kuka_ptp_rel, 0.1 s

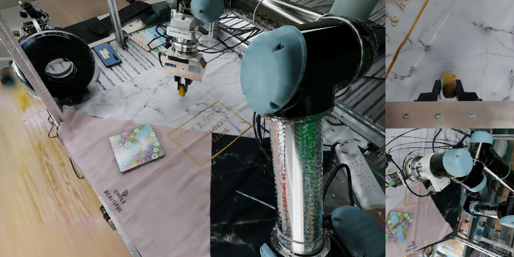R joints -16 -56 69 -92 -81 -140, 671 -30 46, -14 20 -97, 84 55 0, 21. Camera 128 376 696, 46 -39 -80, -63 -78 3

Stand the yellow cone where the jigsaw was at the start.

PTP_REL {A1 0.00, A2 -0.06, A3 0.08, A4 -0.03, A5 0.00, A6 0.00}
GRIP(7.9)
